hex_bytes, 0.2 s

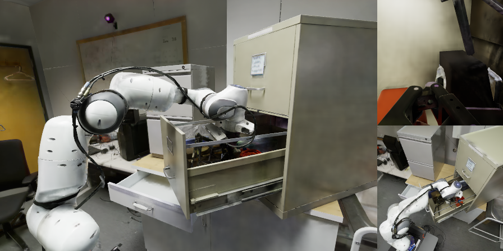R 153 381 777, -7 98 20, -29 -21 93, 58. Camera 586, -1 24 97, 100 5 0

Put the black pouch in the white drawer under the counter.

8038027FA80080080057C
